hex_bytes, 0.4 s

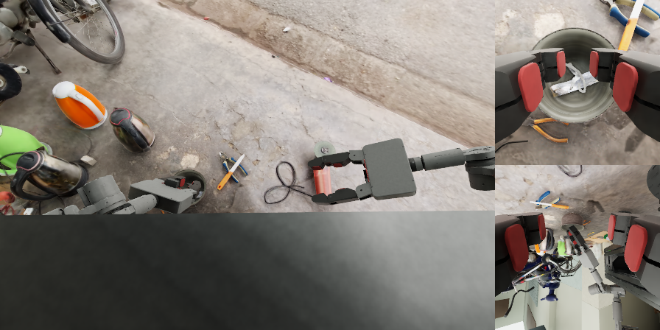R 246 795 291, -85 53 0, -1 -1 -100, 106. L -246 952 341, 16 85 50, 94 3 -35, 51. Base. Camera 1048, 0 91 41, 100 0 0

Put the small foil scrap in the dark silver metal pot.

8008008008008008000008E97F64C38068077F9000800800800
